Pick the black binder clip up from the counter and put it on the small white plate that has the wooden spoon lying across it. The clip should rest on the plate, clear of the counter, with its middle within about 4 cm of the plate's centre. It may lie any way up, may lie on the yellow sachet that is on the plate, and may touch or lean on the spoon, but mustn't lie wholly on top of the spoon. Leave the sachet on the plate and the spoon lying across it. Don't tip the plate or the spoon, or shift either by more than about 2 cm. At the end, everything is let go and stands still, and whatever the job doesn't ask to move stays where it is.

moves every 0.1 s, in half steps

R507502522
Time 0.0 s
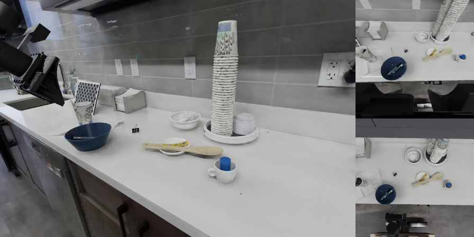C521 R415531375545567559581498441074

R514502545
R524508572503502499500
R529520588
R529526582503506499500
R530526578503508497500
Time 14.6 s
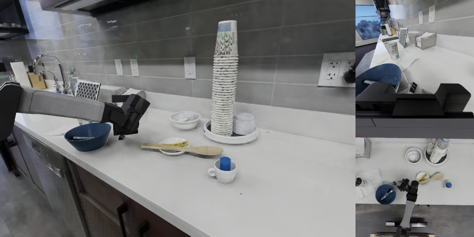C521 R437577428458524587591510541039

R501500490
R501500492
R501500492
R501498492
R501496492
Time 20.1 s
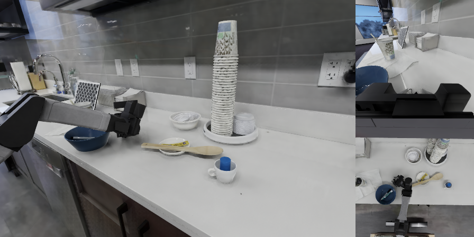C521 R434585444457520588590504544039

R526484524501514492500
R526486524503512492500
R526486524503512492500
R526488522500512494500
R521486518500510494500
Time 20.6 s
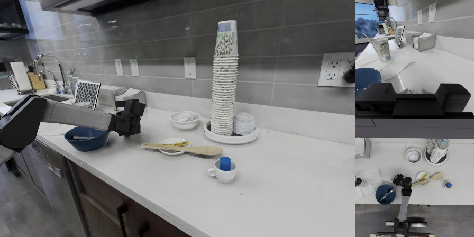C521 R436585447461521590592503540039

R518484515502508494500
R511488510501506496500
R512488508501506496500
R512488508502506494500
R512490508502506494500
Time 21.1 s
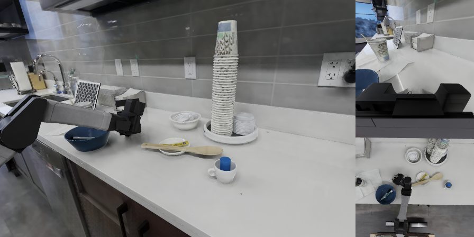C521 R437585447462521590592503538039

R510488508501504496500
R506488506
R505492504
hold
R499504497
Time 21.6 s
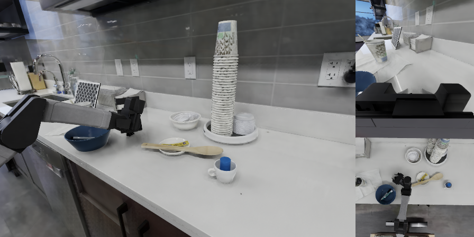C521 R438583448464521591593500537039

R499504497
R499504497
R499504497
R499504497
R499504497
R499504497
R498504499
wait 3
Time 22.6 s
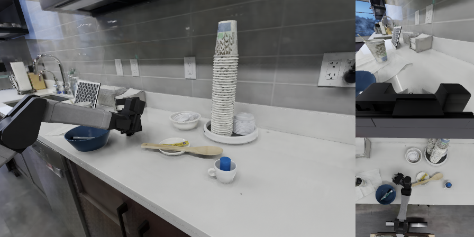C521 R438584448464521591593501537039

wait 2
R497496497500494506500
R494496494500488513500
R491494490499480521500
R484496484497474528500
R486498480496474530500
